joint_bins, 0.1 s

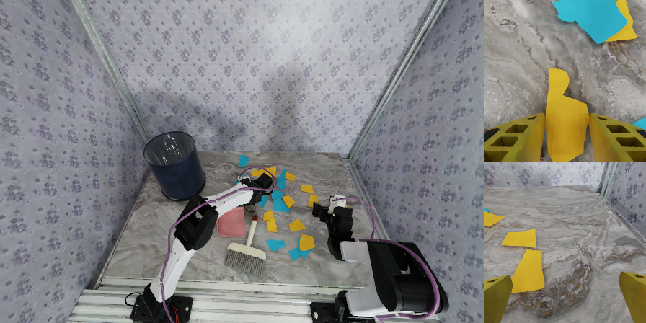R joints 0 89 20 46 12 0, 375 -345 76, 90 -22 -39, -20 -98 7, 93. L joints -43 135 108 -48 -28 -59, 435 30 27, 48 21 -85, 37 -93 -3, 37. Camera -65 9 831, 68 4 -73, 4 -100 -2

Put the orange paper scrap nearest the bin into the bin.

128 128 128 128 128 128 255 131 114 122 131 129 143 90
